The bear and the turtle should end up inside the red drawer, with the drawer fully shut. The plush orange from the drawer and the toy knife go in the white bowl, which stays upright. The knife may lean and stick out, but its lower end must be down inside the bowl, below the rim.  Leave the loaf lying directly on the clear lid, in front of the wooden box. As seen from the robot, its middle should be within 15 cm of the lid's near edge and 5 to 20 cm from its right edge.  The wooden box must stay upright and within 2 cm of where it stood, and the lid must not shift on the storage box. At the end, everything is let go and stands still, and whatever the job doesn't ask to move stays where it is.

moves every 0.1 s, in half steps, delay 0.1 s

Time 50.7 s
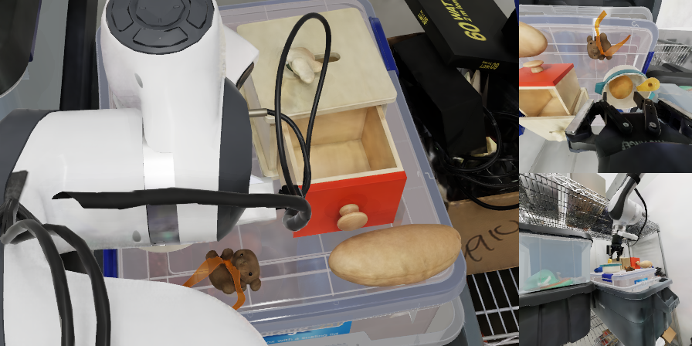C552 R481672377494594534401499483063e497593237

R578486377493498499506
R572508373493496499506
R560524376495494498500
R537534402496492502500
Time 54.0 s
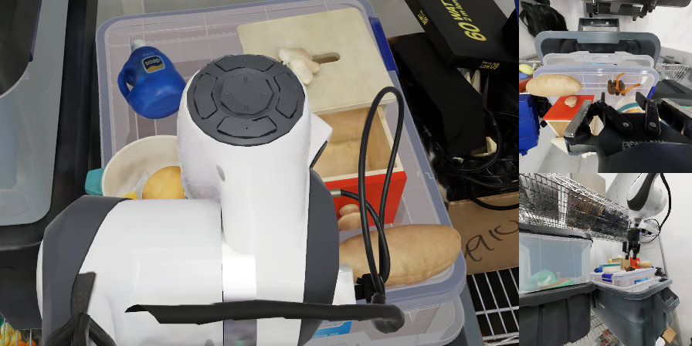C552 R496675354495596529401500483071e504589219

hold
R501518506
R500534515
R499552522
R499564527
R498562525
R498556521
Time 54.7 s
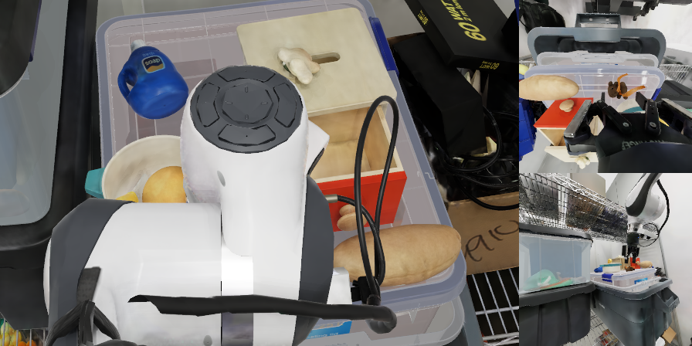C552 R495681357495596528402499483071e503589223

R499536512502500499460
R500518504502500499460
R500504500503500501460
R499498498503500501460
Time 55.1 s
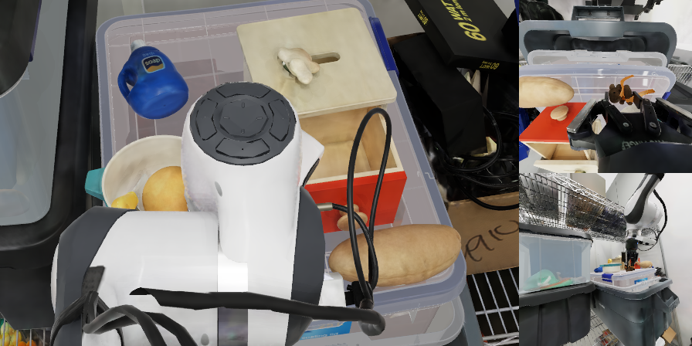C552 R495688359495596527401500483052e502590228

R499498498503500501460
R499498498503500501460
R498498496503500501460
R500500496502500499460
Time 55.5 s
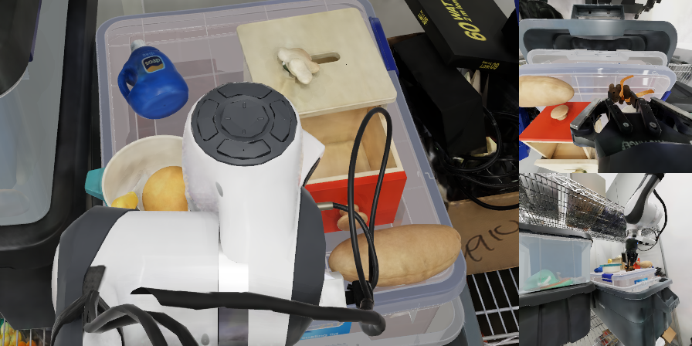C552 R495687360495596528401500483044e502590228

R499500494
R499500492
R499500492
R499498494
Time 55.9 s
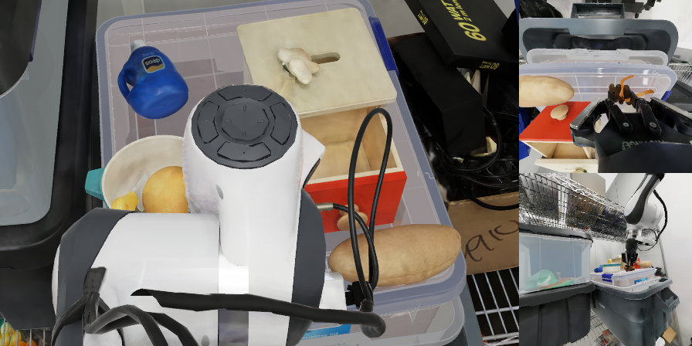C552 R495687360495596529401500483044e502590228

R499498494
R500498496
hold
hold
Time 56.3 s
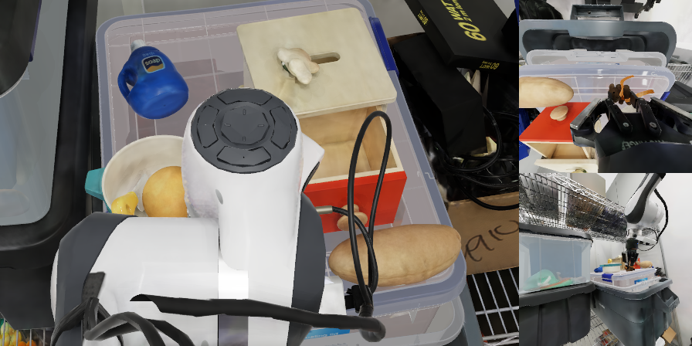C552 R495687359495596529402500483044e502590227

hold
hold
hold
hold
hold
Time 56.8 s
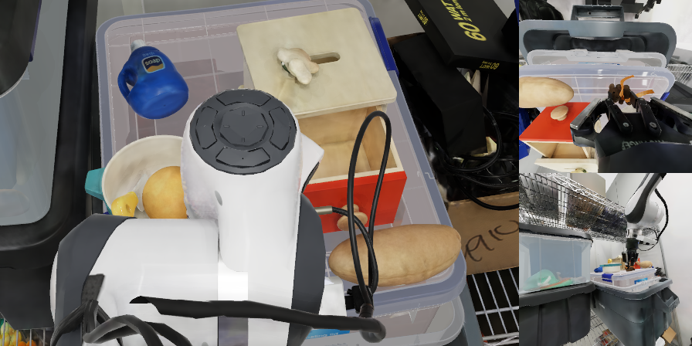C552 R495687359495596529402500482044e502590227

R501478502
R501458502503500501490
R501410502505502502490
R500370500
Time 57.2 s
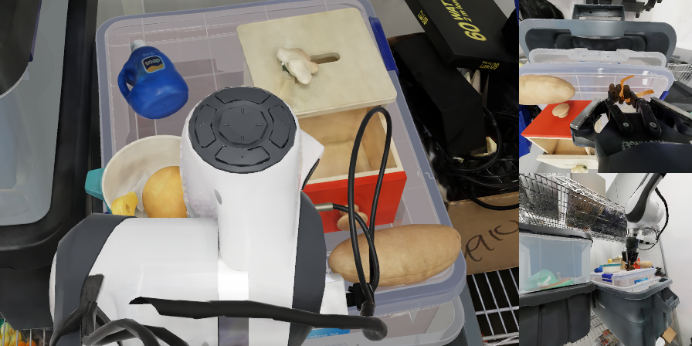C552 R495685359495595530402501482044e502590225

R517350512505502502490
R533346525506502504490
R567386555508502503490
R594432582508500503490
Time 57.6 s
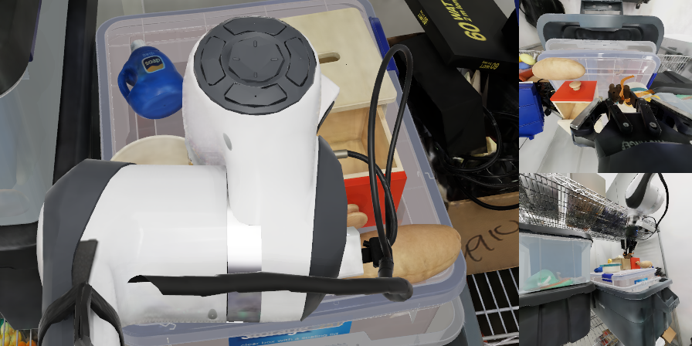C552 R498664362494593537401500483044e504589220

R612472603507498501490
R616494621506496504490
R601522621
R585540620
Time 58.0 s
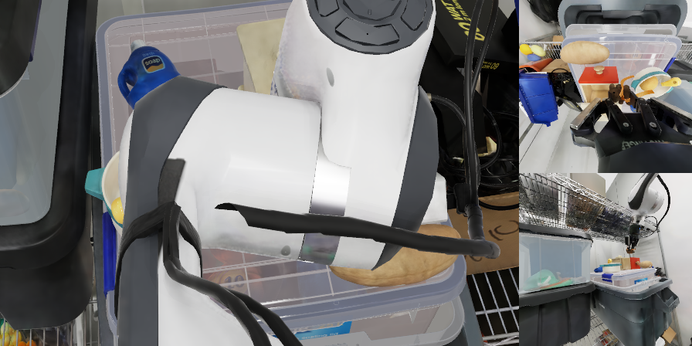C552 R514656372494590542401501485043e505590226

R550572591491496500490
R522594569484496498490
R502586548479494498490
R493568534478494501490
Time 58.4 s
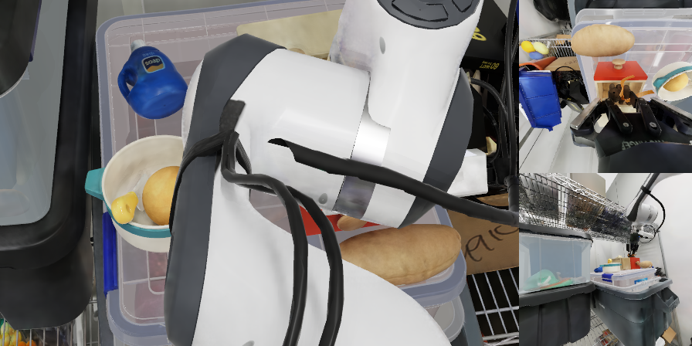C552 R524666382496592539401502485043e503594239

R493544523477494502490
R495526518475496503490
R498518514474496501490
R499518513471498500490
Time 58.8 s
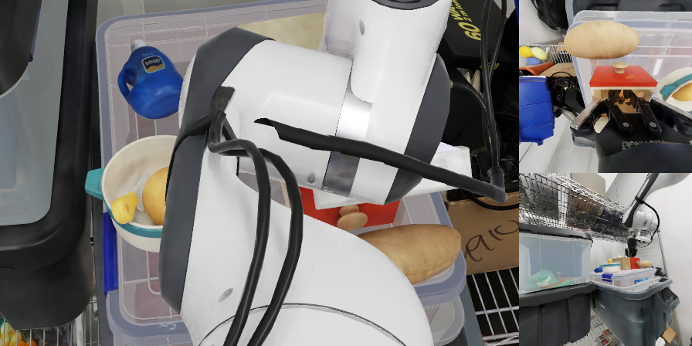C552 R523673383497595530401502483043e502597247

R502518514473498499490
R503520516475500498490
R505516515481500497490
R504512514488502499490
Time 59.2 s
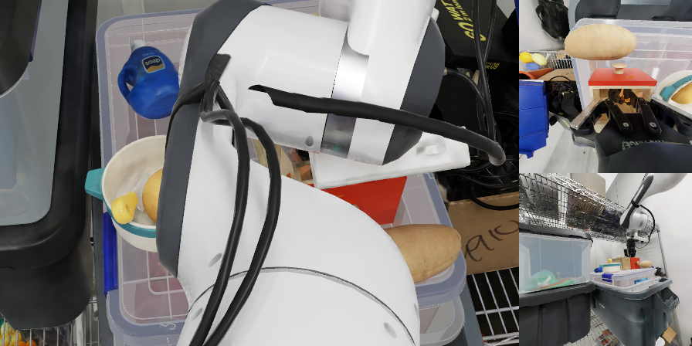C552 R522675383497598520402500482043e501600253

R503508512491502500514
R503506507494502501512
R502504505494502501512
R502504504494500501505
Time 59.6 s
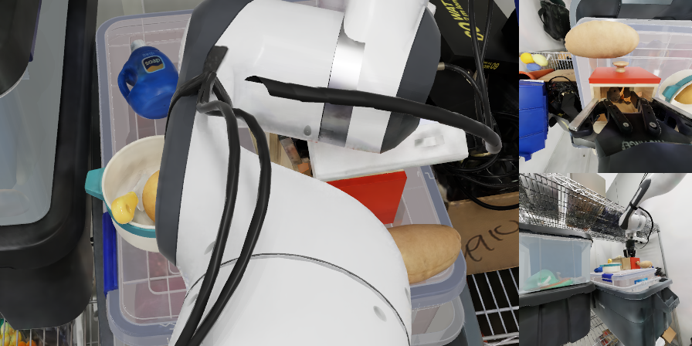C552 R523676385498598518402501482052e501602256

R500506504
R499504507
R498504505
R497502503
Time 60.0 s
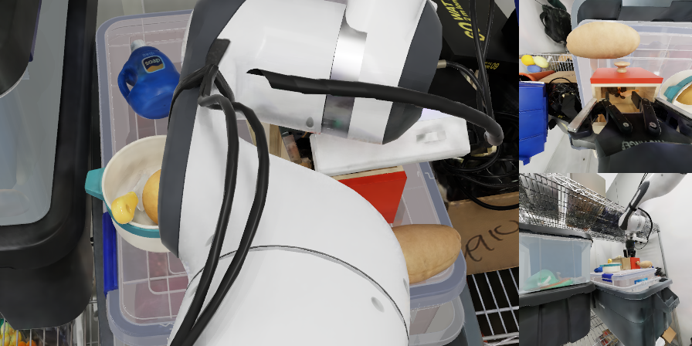C552 R523676385498599515402501482055e501603257

R496500500
R495498498
R497496497
R497498497
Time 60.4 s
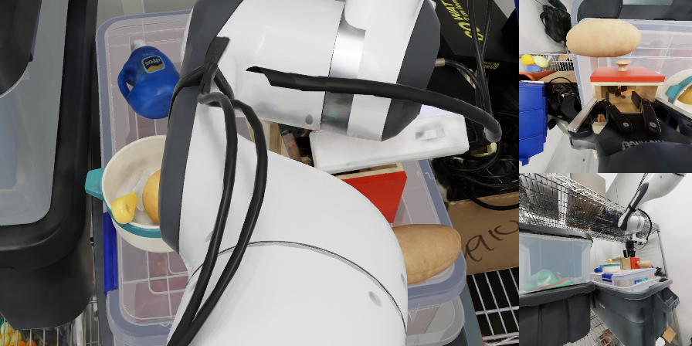C552 R523677385498599515402501482055e501604258

R497498497
R497498497
R498498496
R498498496
R498498496
R498494496505500502500
R497492497511500504500
R497488497520500504500
R497486497527500506500
R496486495530500508500
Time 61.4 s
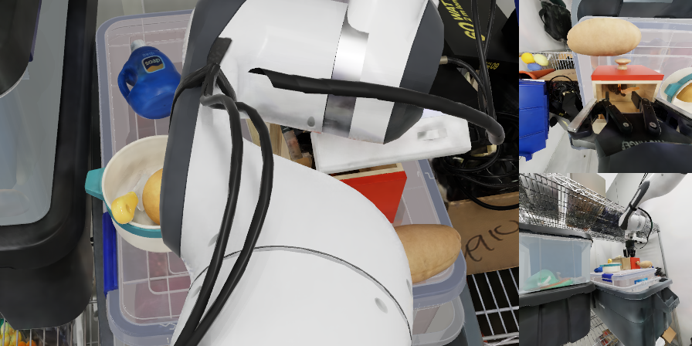C552 R524675386498598519402501483055e501602256

R492484493532498508500
R491450491537496510500
R491416491544496509500
R483402521546494510505
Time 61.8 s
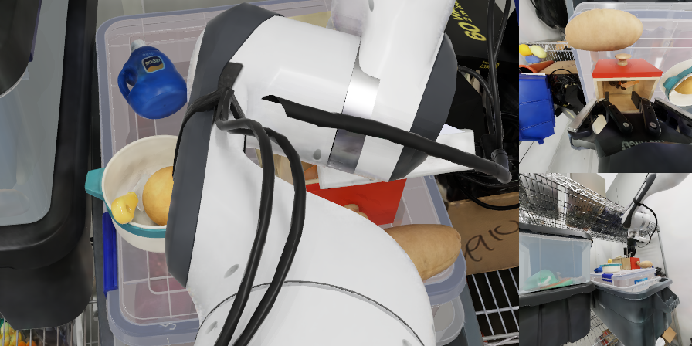C552 R524670388495594534401500485055e502598249

R476402548545492508505
R470426575540490506509
R472450594535490504505
R482474587527492501505
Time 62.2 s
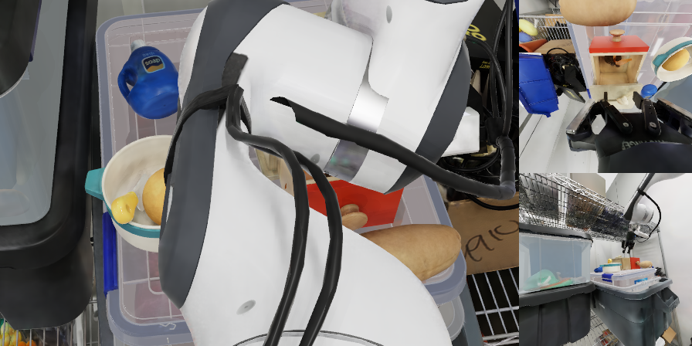C552 R520654393489585552402498482063e503595243

R494486579520494500500
R506498561514496496500
R510502546509496496500
R511502534509496496500
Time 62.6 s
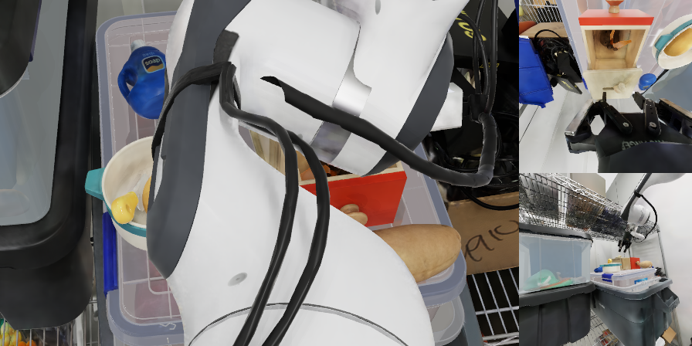C552 R517651401487581557402498480066e502597247

R510502526507496497500
R510502522507498497500
R510504522507498497500
R506504519505498498500
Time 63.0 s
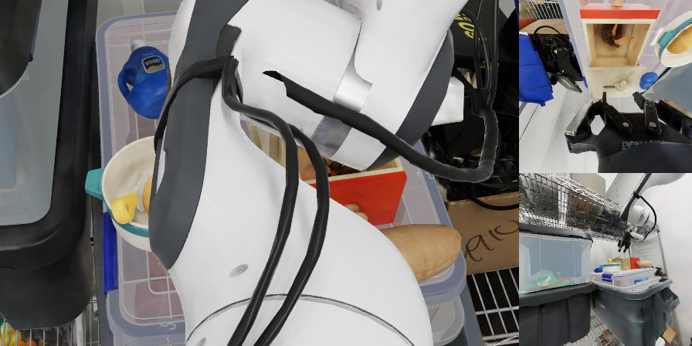C552 R517651402487580559402498480066e502598248

R504506514
R503502507
hold
hold
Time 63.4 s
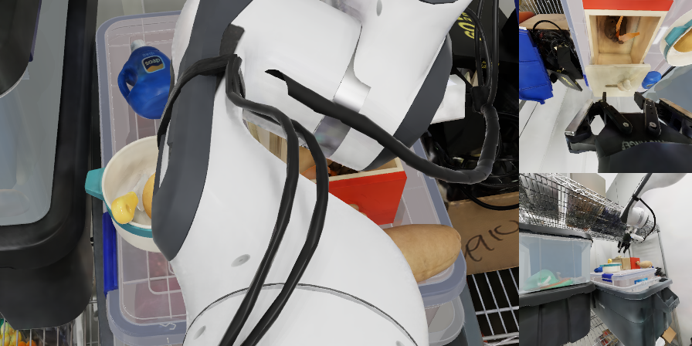C552 R518652405487579560402500479066e502598250

R499496498
hold
hold
R500502496
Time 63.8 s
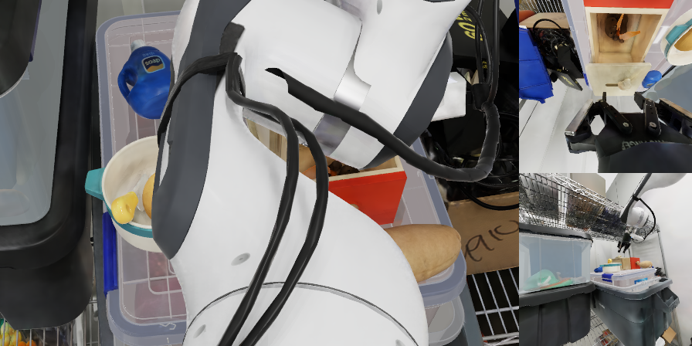C552 R518652405487579560402500479066e502599250

R500502496
R500502496
R500502496
R500502496
R488510499
R478518499
R469530503
R460540509
R468544517
R475546522
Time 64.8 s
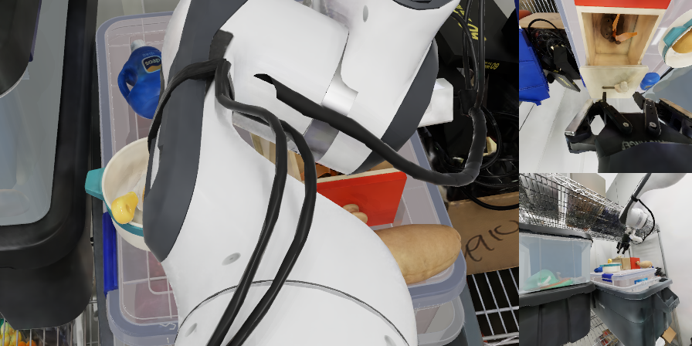C552 R515655405486579559402500478066e501599251

R484540523
R490534522
R492520517
R492508512
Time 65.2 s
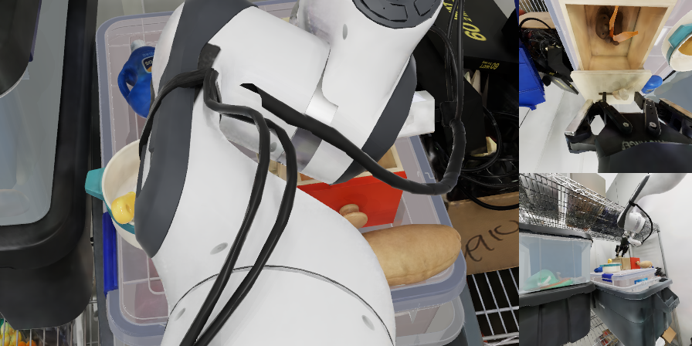C552 R513661407486579559402499478066e500600253

R493500510502502499460
R493496508502502499460
R493496508502502499460
R496498506502502499460
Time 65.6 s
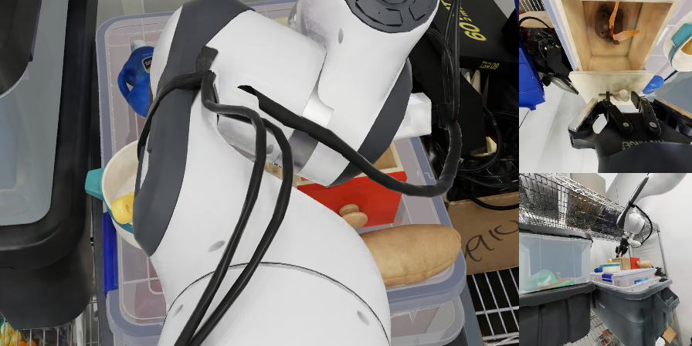C552 R512662408487579560402500479047e500601254

R498500505500502500460
R501502502500502500469
R503502501500502500472
R503502501500502500473
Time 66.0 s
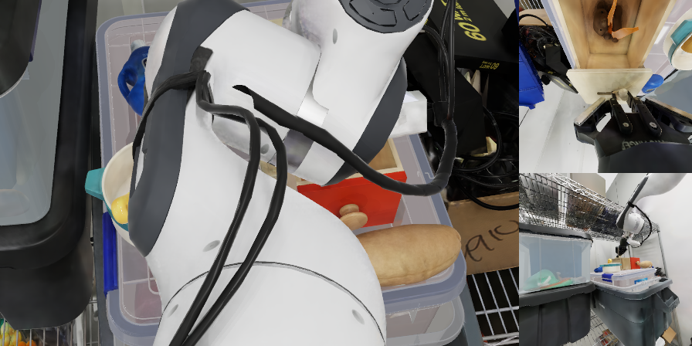C552 R512661409487579560402500479028e500601254

R502502499500500500473
R504486489
R505468478
R525466434493502499490
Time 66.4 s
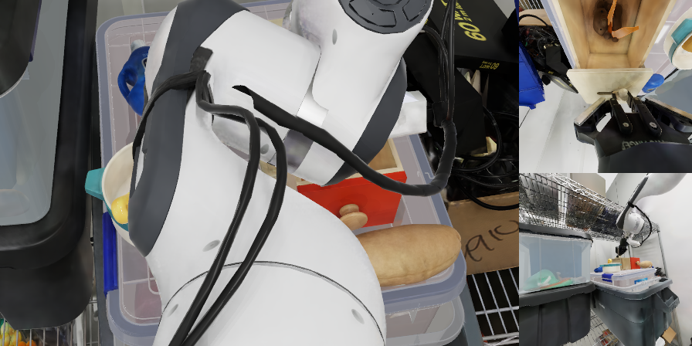C552 R512661409487578561402500479027e500601253

R545468390486504498490
R560480350479504496490
R561490323474504496490
R543518342471502498490
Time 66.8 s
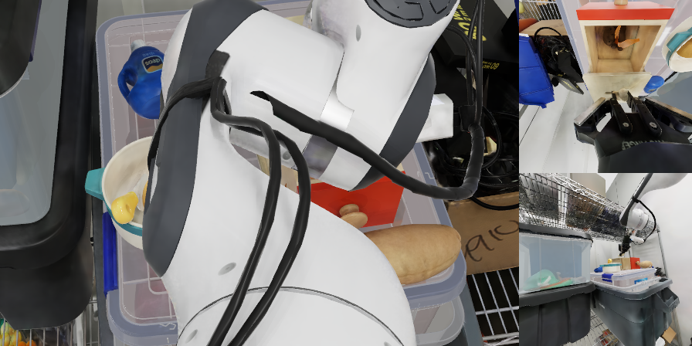C552 R519657401491581558402501482027e502598248

R524542373468500497490
R506572416465498496490
R497590451463498495490
R497588473464498494490
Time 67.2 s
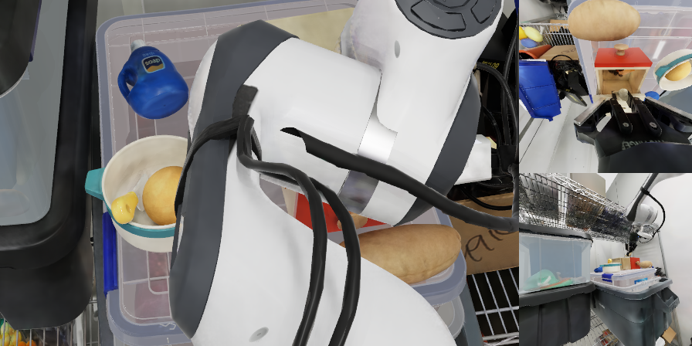C552 R523662386492588547401500483027e503594240

R500578489466500493490
R504560498468500492490
R504550500468500492490
R507536501473500493490
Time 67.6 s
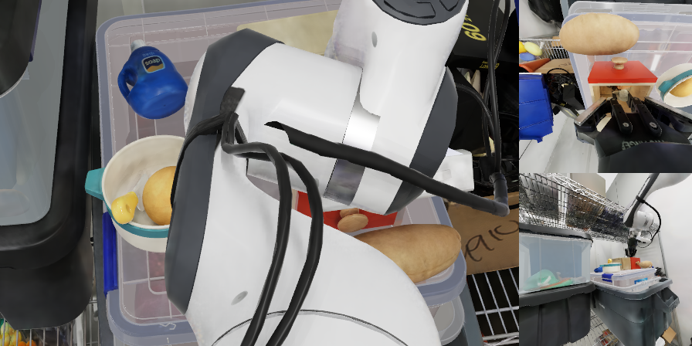C552 R522673385493594534401499483026e502597247

R510526502475500494490
R513514499482500495490
R513504494487500495490
R513500490489500496514
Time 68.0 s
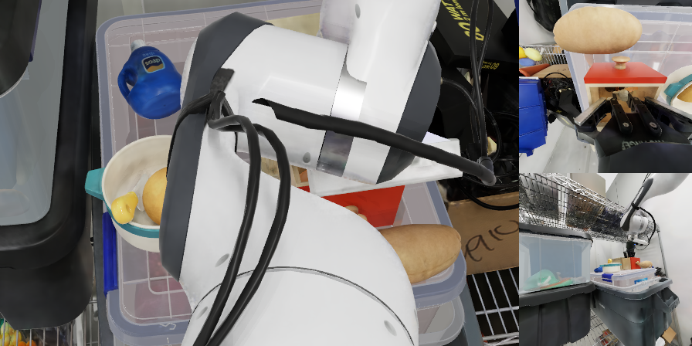C552 R521678387495596526402499483026e501600253

R510498484492500497513
R510496484492500497513
R509498481492500497506
R506498484493500499500
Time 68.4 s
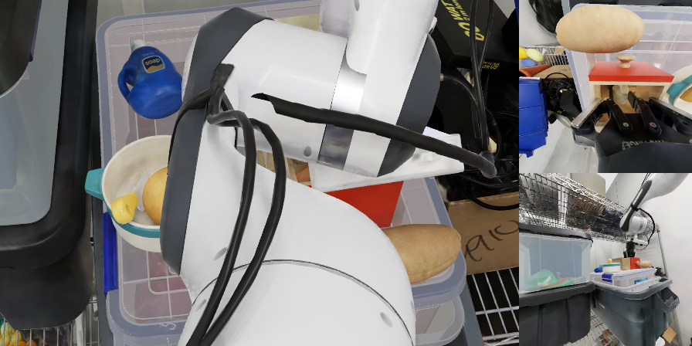C552 R522678387496597524401500483039e501601254

R505498491
R505498496
R504498498
hold
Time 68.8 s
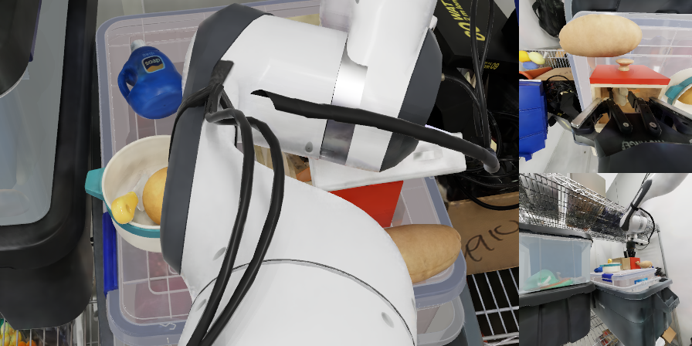C552 R522678385496598522401500483039e501601254

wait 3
R499486498507500501500
R500472496514500502500
R500444489524500505500
R501422482534500507500
